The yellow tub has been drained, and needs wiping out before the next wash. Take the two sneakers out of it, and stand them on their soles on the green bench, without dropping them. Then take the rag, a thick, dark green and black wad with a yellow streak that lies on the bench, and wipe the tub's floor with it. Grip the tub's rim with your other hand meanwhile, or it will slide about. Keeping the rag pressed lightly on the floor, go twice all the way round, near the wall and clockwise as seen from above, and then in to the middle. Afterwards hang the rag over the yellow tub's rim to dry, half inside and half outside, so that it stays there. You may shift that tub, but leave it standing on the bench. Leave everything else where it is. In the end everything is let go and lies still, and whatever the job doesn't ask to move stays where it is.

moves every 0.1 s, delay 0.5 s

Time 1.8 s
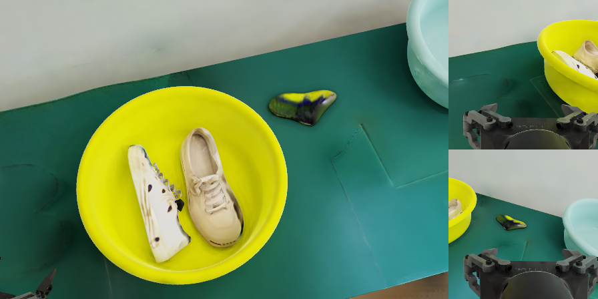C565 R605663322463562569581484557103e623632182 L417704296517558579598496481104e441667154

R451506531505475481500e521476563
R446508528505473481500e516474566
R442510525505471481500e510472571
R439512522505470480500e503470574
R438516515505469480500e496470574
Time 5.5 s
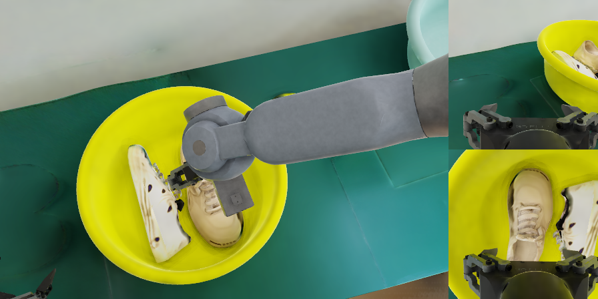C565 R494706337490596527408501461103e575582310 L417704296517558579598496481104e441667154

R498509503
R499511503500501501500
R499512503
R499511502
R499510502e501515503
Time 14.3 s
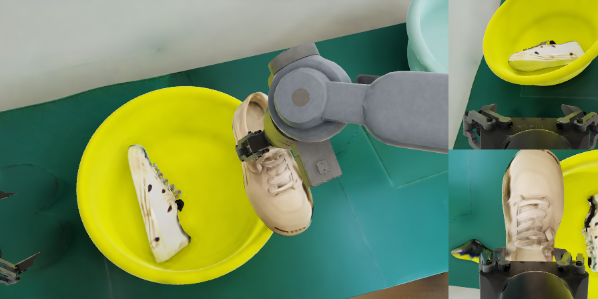C565 R522682339491596526407501463075e609580290 L424685309533577554535543417104e374625180

R513499498 L505497504500508506500
R507499499e504493491 L503498503500505504500
R508499498e504492491 L503498502500505504500
R511498499 L505498503500507505500
R514499498 L507497504500508506500
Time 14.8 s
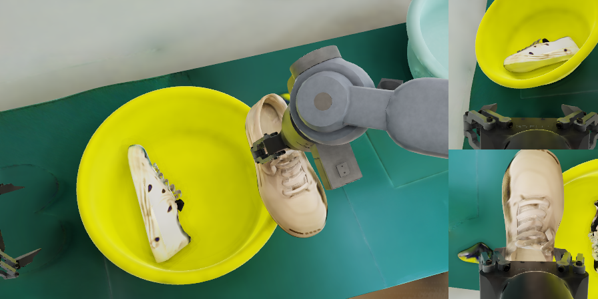C565 R529682338491596526407502463075e613579285 L426684310532581550519546413104e370623188

R514499498 L506498504500508506500
R508499499 L503498503500505504500
R508499499e503493491 L503498503500505504500
R510499498e505492488 L505498504500507505500
R514499499 L508498505500508506500
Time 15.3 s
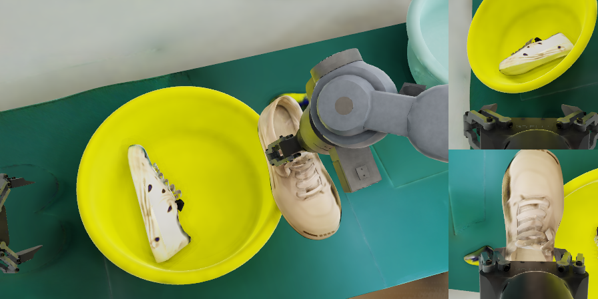C565 R535682337491596526407502463075e617579281 L429683312530584546505547412104e367620195

R514500498 L507499505500508506500
R508500498 L504499503500505503500
R507500498e502494491 L504499503500505504500
R510501498e503493489 L507500503500507506500
R514502499 L509499504501508506500
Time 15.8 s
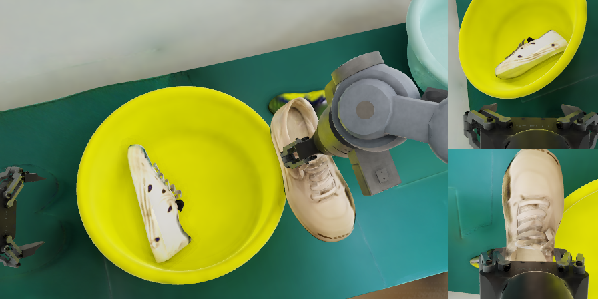C565 R540682336491596527407502463075e620578276 L431683313528586542492546412104e365618202

R513502498 L509500503500508506500
R512504498 L511500503500508506500
R511505498e504497490 L511500504500508506500
R511506498e502493490 L510501504500508506500
R512505499 L510501504500508506500
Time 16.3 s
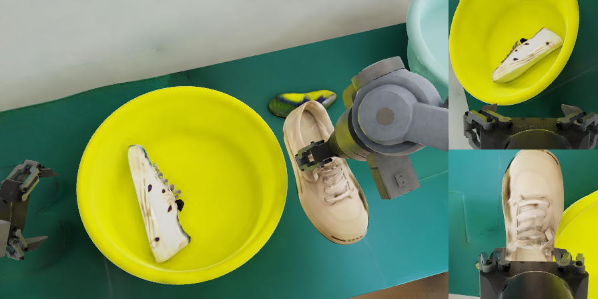C565 R546684335491596526407502463075e624578271 L435683315525589539477544414104e363614213

R511506499 L510502503500508506500
R509508498 L510502503500509506500
R508510498e499492495 L511503503500509506500
R509511497e496488496 L510503503500508506500
R509509499 L510504502499508506500
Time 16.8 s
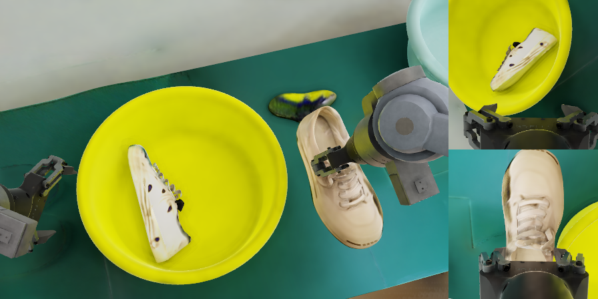C565 R552687334491596527407502463075e626579267 L440683316521591536462541417104e362610223

R507510500 L510504503499508507500
R505512499e496493501 L510504503500508507500
R505513498e493489503 L510504503500508506500
R506512501 L510504502499508506500
R504512502 L510503502499508506500
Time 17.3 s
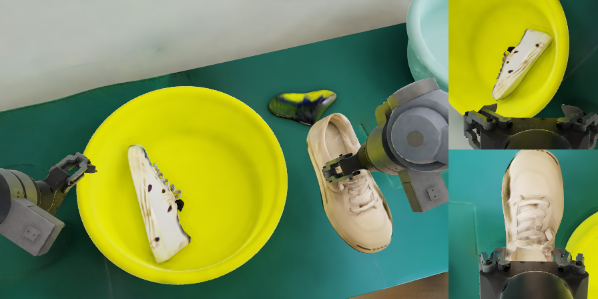C565 R557692333491596527407502462075e627578264 L445684318517593533445536425104e364606236

R503514500e493493508 L510503503500508506500
R503514500e490490509 L510504503500508506500
R504513500 L511505502499508507500
R503513502 L511505502499508507500e515484526
R502515500 L511505503500508506500e516483524
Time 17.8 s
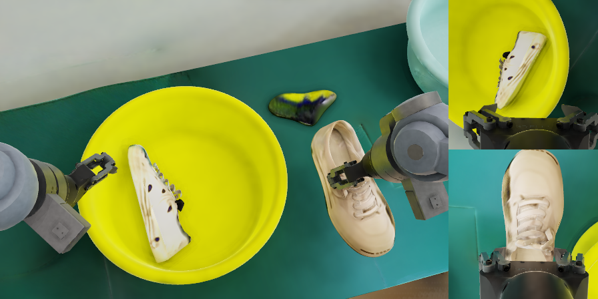C565 R560698333491596527407502462075e626576266 L451686320511595531431529433104e368601249

R502515501e493498511 L510504504500508506500
R501509500e492494508 L505503502500505504500
R501508500 L506505502500504504500
R501510501 L509508501500506505500
R501512501 L511509501500507505500
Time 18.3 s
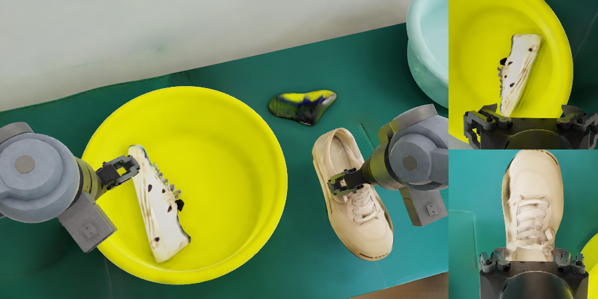C565 R561706333491596527407502463075e623576270 L457688321504596529420521444104e374596262

R501512501 L510510501499507505500e520486521
R500509502 L508508501499505505500e519485518
R500509502 L506507502500504504500
R499509503 L507509501500504503500
R500509501 L507511500500503503500
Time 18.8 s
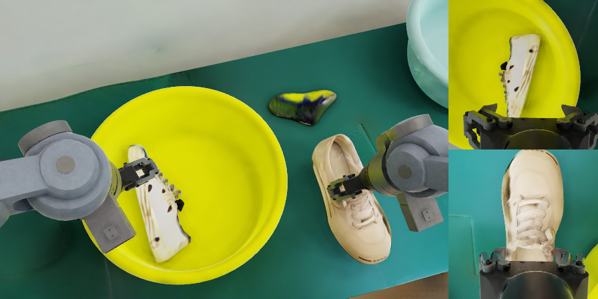C565 R562712332491596526407502463075e621576273 L462690323500596529413514453104e380592271

R499508501 L507510500500503503500
R499507502 L506509500500503503500e514494511
R499506502 L505508500500503502500e513493510
R499504503 L503505500
R499504502 L503505500500501502500
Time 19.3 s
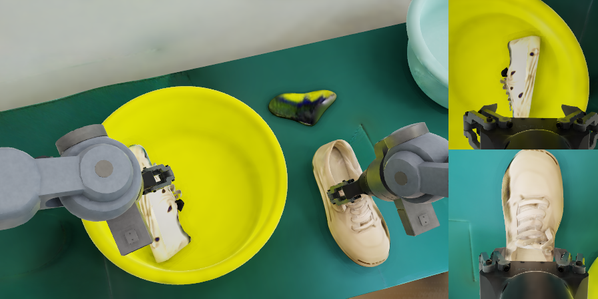C565 R563717332491596526407502463075e620579276 L466695323496596529408508461104e388589279

R498504502 L504506500
R498504502 L503506500500502502500
R499503503 L502506500
R499502503 L502505500
R498502502 L502505500499501501500
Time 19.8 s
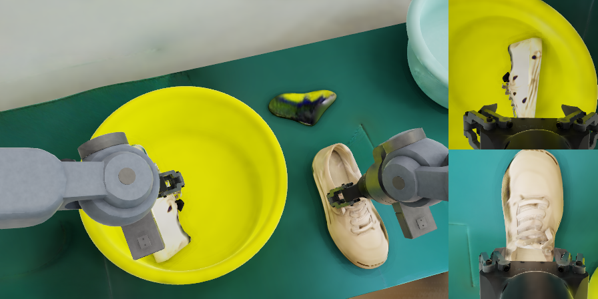C565 R564721332491596526407502463075e620580278 L469698323494595529407505465104e393588284

R498503502 L502505500
R499503502 L502505500500501501500
R499502502 L502505500500501501500e509496505
R498502502 L503505500500501501500e509495505
R498503502 L502504501500501502500
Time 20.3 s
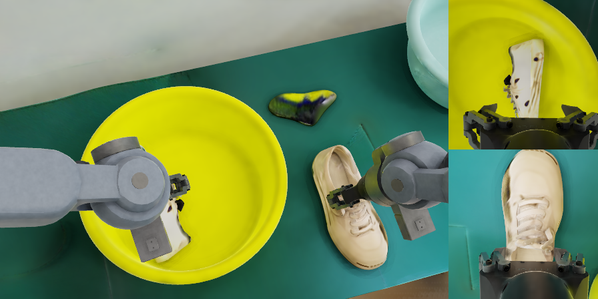C565 R564722332491596526407502463075e620581279 L470700323494595529406504467104e396588286

R499504502 L502504500
R499504501 L502504500500501501500
R499503501 L501504499
R499502500500500501529 L501503500
R499501500500500501529
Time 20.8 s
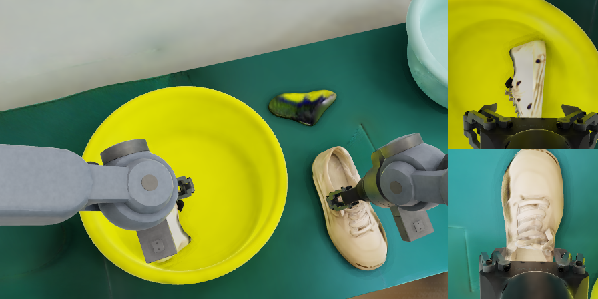C565 R564724332491596527407502463075e619582280 L472703323493595529405502469104e399587289

R500501500500500500526
R500501499500501500510
hold
hold
hold
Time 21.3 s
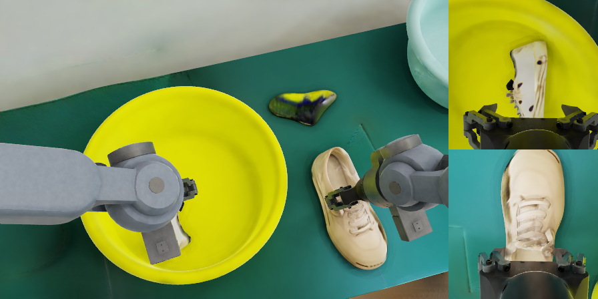C565 R564725333490596527407501462097e619583281 L473704323492595529405502469104e400588290

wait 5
R500494500 L500504500
R500488500 L501508500
R500484500 L501509500
R501485499 L501509500
R501485499 L501509500
R501485499 L501510500
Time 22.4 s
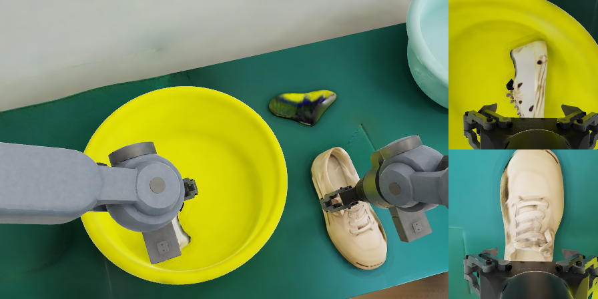C565 R564724332490596527407501463102e620582279 L473705323492595529405502469104e401588291

R501485499 L501510501
R501490500 L500506500
R500491503 L500506500
R500489504499501499500 L500508502
R499486507 L500510502
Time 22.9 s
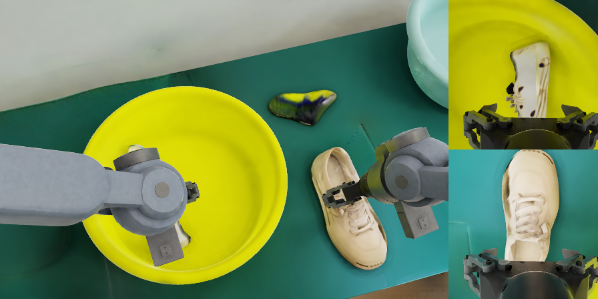C565 R564716332490596527407501463102e621579275 L473710323492595529405502469104e402591292

R499485510500501499500 L500509502
R500485509 L500509501
R500485509 L500510501
R499485509500501499500e489484503 L500510502
R498487511500502498500e484482507 L499509503
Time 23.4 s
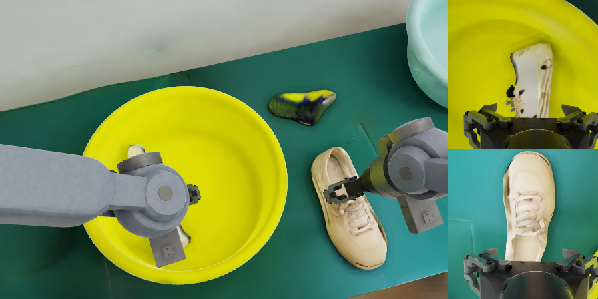C565 R563711333491596526406501465102e621576273 L473714324492595529405502469104e404593294

R499488513 L499509503
R499489513500502499500 L499509502
R499489514 L499509502
R499488515500502498500e483485508 L498509503
R498489513e481483509 L498509503
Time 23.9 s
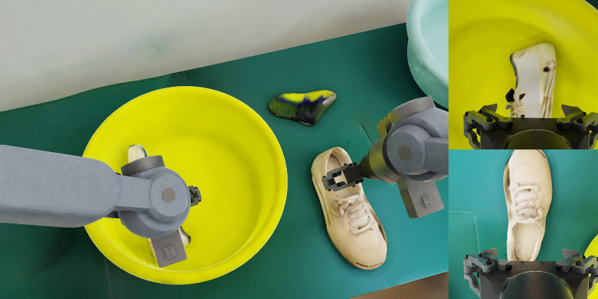C565 R562705337493597525406502467102e617571274 L473718325492595529405502469104e405596295

R499489513500501498500 L499509503
R501493509 L500506502
R500493509500501499500 L499505501
R500493508 L500505501
R499492509500501499500e485487504 L499506501e500509501
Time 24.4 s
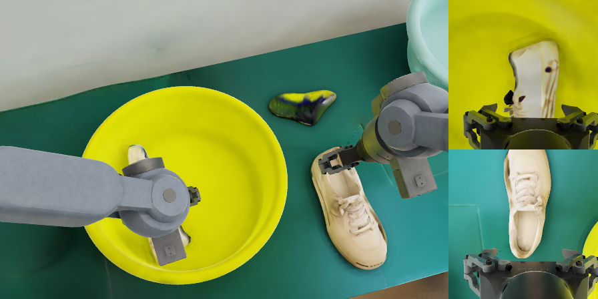C565 R560700342495597524405503470102e612566277 L473723326492595529405502469104e405598296

R499492509e482486505 L500505502e499509501
R501493509501501499500 L500504501
R502495507 L500503501
R501495506500502499500 L500503501
R500495506e486491503 L500503501
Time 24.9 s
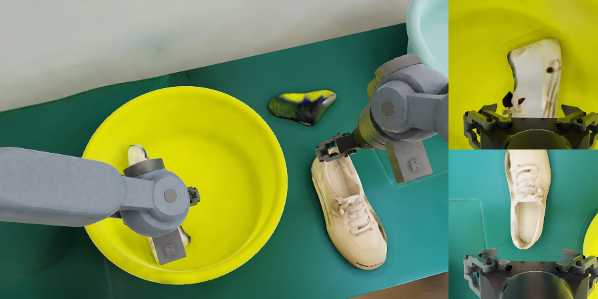C565 R559697345497597523404503472102e607562279 L472726327492595529405501469104e406601297

R499494506e485490503 L500503501
R501495506 L500503501
R502496506 L500503501
R501496505500501499500 L500503500
R500495505e487492503 L500503500
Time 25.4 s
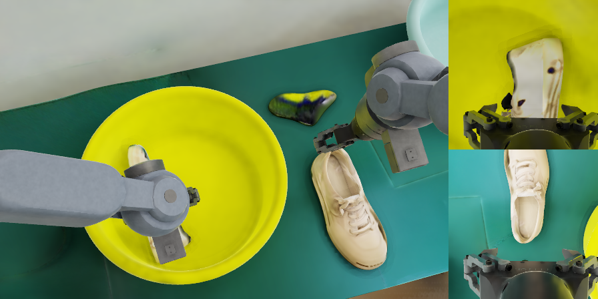C565 R558695347498597523404504474102e602559280 L472728328492595529405502469104e406603297

R500495505e485491503 L499503501
R501495506500501499500 L499503501
R501496506 L500503500
R501495506 L500503500
R500497504
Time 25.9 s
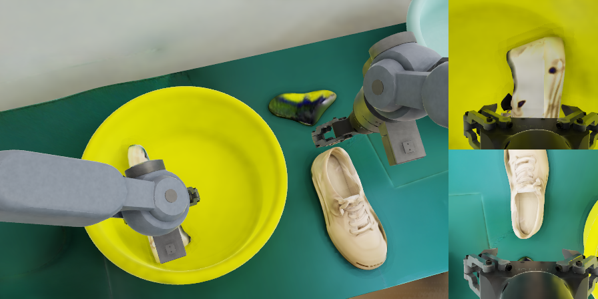C565 R558693349498597523403504475102e598556281 L472729328492595529405502469104e406604297

R500498502e491494501 L500501500500500501460
Re491495501 L500500500500500501460
R502498502 L500500500500500500460e498504499
R501499501 L500500501500500500460e497505499
R501499501 L500500501500500500460
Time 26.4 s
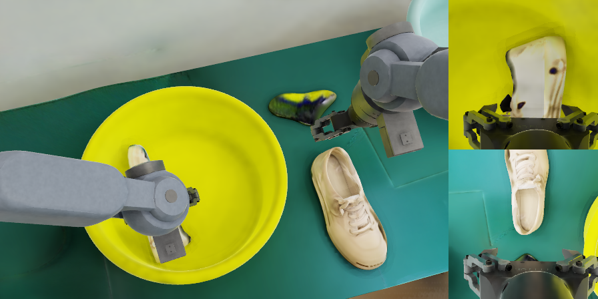C565 R558692351499597523403505476102e594554282 L472730328492595529405502469104e406604297

L500500501500500500460
L500500501
hold
hold
hold
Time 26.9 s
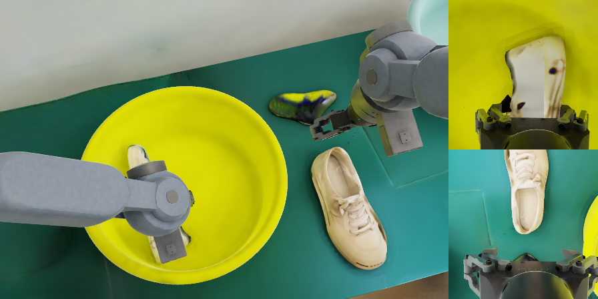C565 R558692351499597523403505475102e593553282 L472730328491595529405501469083e405604297

L501482501501500499490
L502464502501500497490
L505446504501500496490
L505439504502500496490
L505437505503501496490
L504437503502501496490
L492442502504499493490
L481448501506498490490
L486472497503499493490
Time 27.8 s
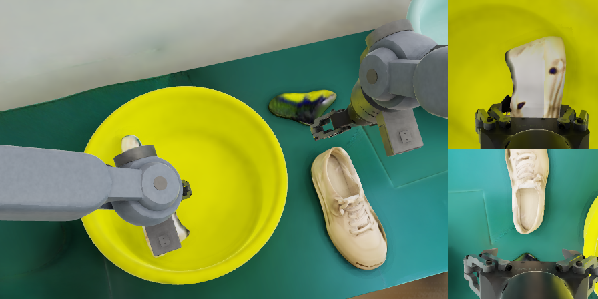C565 R558691351499597523403505476102e592553282 L472710329495595530405505468083e396595288

L499489499
L503498499
L502497500
L502497500
L502497500
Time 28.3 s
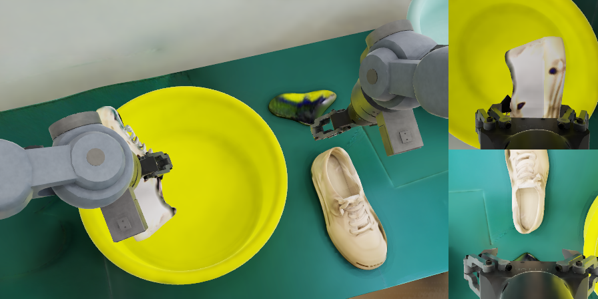C565 R558691352499597523403505476102e592553282 L467688329505594535407517467083e385588275

L501498501
hold
hold
hold
hold
hold
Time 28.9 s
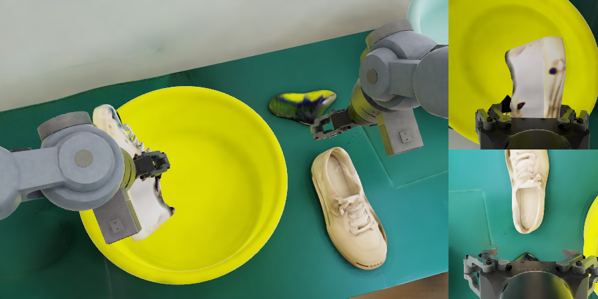C565 R558691352499597523403505476102e592553282 L468687329506594535407518468083e380588269

L488495498501498497490
L476490497502497495490
L469489496502497493490
L470491494502497492490
L468494494504496492490
L469496493504496491490
L469499492504496490490
L469500494505496489490
L469501493505496489490
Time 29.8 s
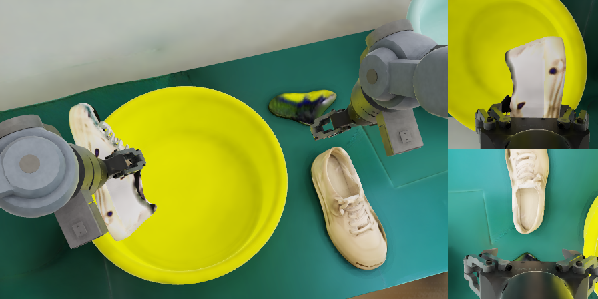C565 R558691352499597523403505476102e592553282 L456683328513591539411528464083e372594253

L469500493505496489490
L469501493505496489490
L467502495505495489490
L468507495505494488490
L468511495506494488490
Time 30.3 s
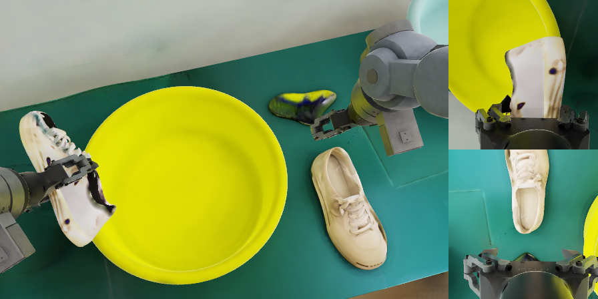C565 R558691352499597523403505476102e592553282 L439681325526584548420547462083e364610220

L471519494506495488490
L475524495505495488490
L482530495504496489490
L486533496505496490490
L492535497504497491490
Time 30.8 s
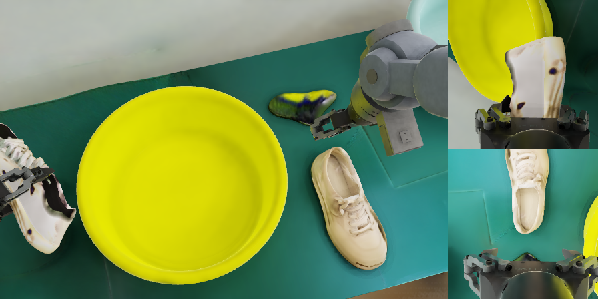C565 R558691352499597523403505476102e592553282 L424682323537571560435566463083e369626192

L495535498503497492490e498496502
L498535499503497493490e494493508
L499537497502498494490
L500523498501499496490
L499518500502499497490
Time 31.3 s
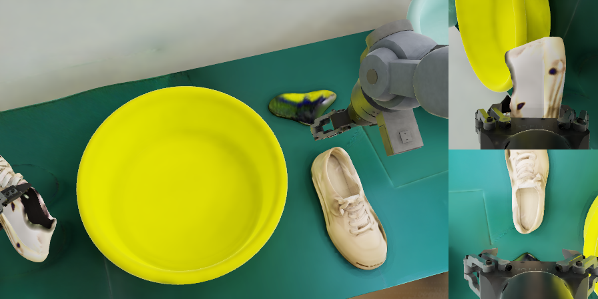C565 R558691352499597523403505476102e592553282 L415695321545556570450580467083e376633180

L501517501503499497490
L500522497501499497490
L500514499501499497490
L500511500501499497490
L501509500
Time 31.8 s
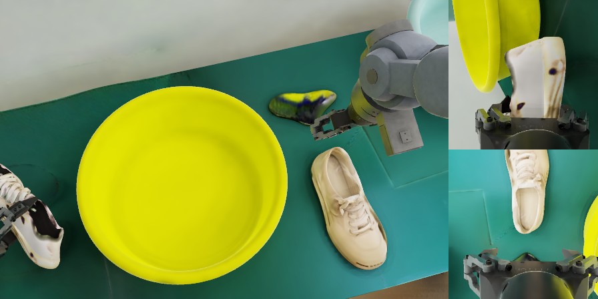C565 R558691352499597523403505476102e592553282 L415709322547547575459587471083e374633183

L501509500501500499490
L501507500
L500506500501500498490
L501506500
L501507499501499499490
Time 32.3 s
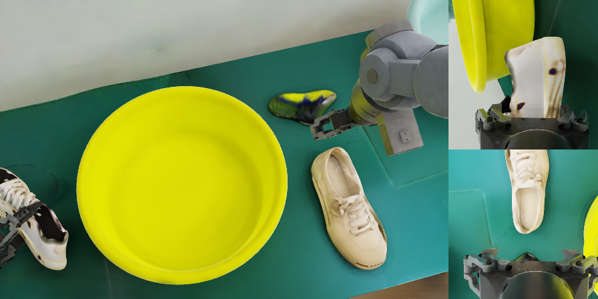C565 R558691352499597523403505476102e592553282 L414716321548544576463589472083e374636185

L501506499
L501503499
hold
hold
hold
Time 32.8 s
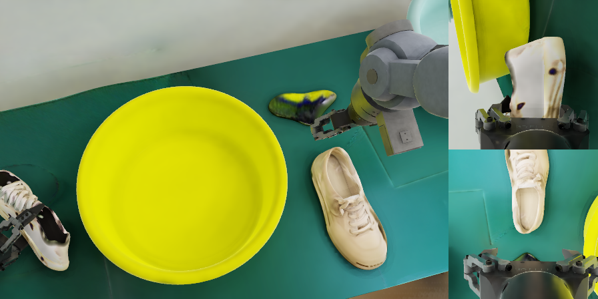C565 R558691352499597523403505476102e592553282 L414719321548542577464590474083e374637186

hold
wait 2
L501502499
L501504499
L500505500
L499504501
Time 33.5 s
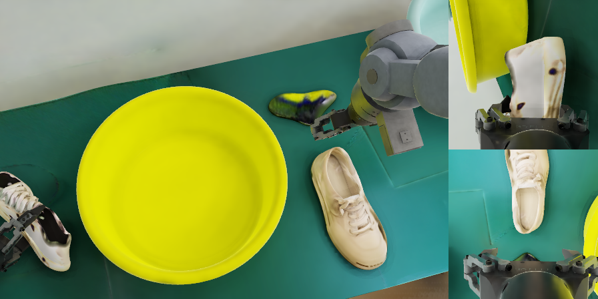C565 R558691352499597523403505476102e592553282 L414720321548541578465590474083e374638186

L499504501
L500504500
L500504500
L500504500
L500504500
L500504500
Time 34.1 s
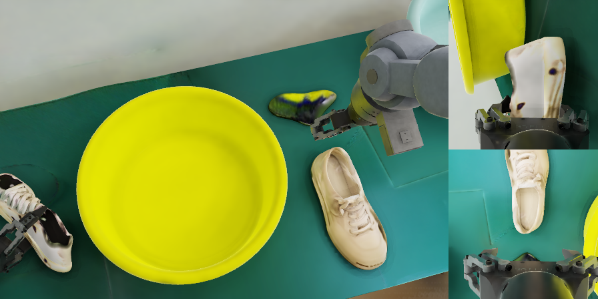C565 R558691352499597523403505476102e592553282 L415722321548541577465590474083e374639187

L499504500
L500500500
hold
hold
hold
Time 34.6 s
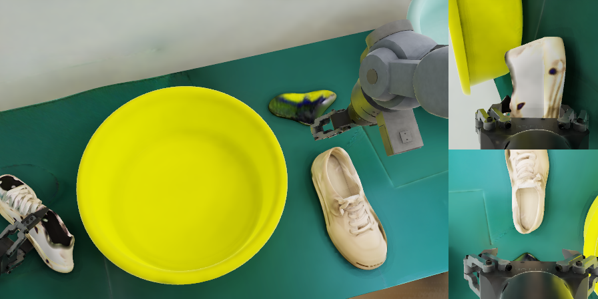C565 R558691352499597523403505476102e592553282 L415723321548541578465590474083e375640187

hold
L501499501500500500514
L501498501
L502497502501500500507
L502498502
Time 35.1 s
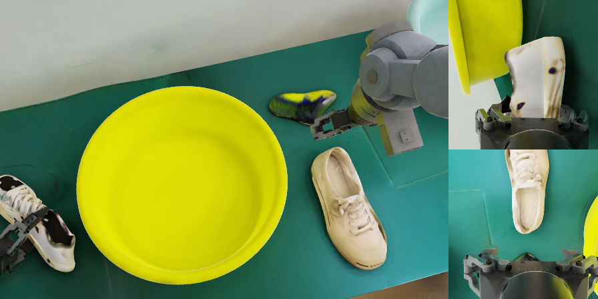C565 R558691352499597523403505476102e592553282 L415723321548541578465590474083e375641187

L502498501500500500504
L500498500
L497498498
L494499495
L492500493
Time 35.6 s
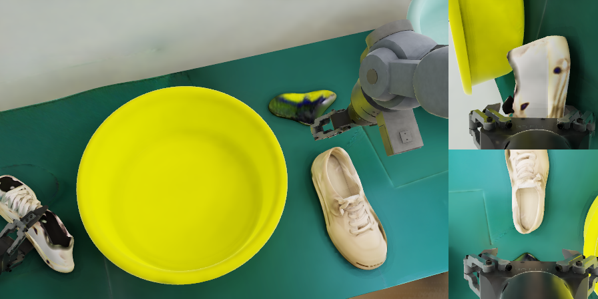C565 R558691352499597523403505476102e592553282 L415722322548541578465590474093e375640187

L490501492
L489502492
L488502491
L487502490499500500505
L487501490499500500505
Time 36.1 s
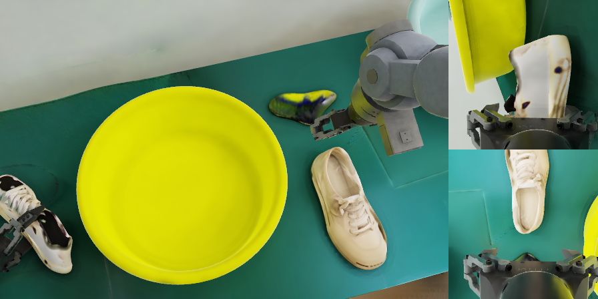C565 R558691352499597523403505476102e592553282 L413721321548540578465590475098e375639186

L491501493
L493501494
L493499494
L493499494
L494500495
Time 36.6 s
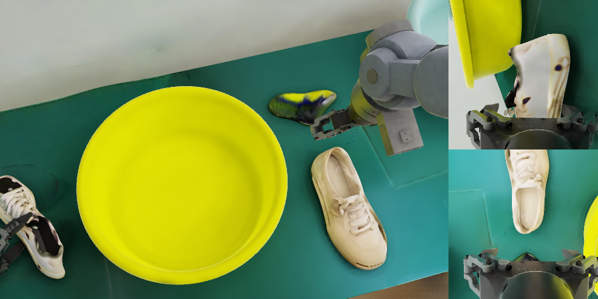C565 R558691352499597523403505476102e592553282 L408720317548541578465590474102e375636184

L495501495
L495501495
L495501495e497493501
L496502495e497493503
L497503497
